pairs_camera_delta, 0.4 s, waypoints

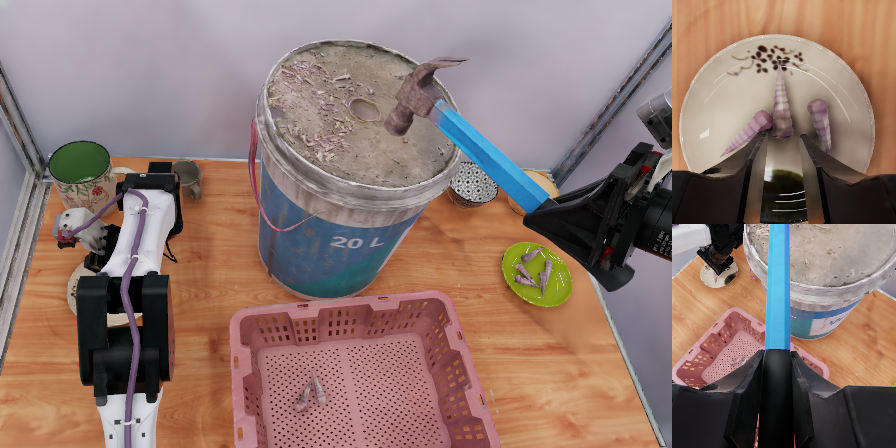R 211 -13 528, -73 -39 56, 68 -47 56, 21. L -379 97 895, -76 48 44, -16 -80 59, 28. Camera 867, 16 -57 -81

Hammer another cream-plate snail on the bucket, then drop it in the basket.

R: grip=-21 | L: position x=-10 y=+2 z=-1 rotation rx=-0.2 ry=-0.1 rz=+0.1 grip=-1
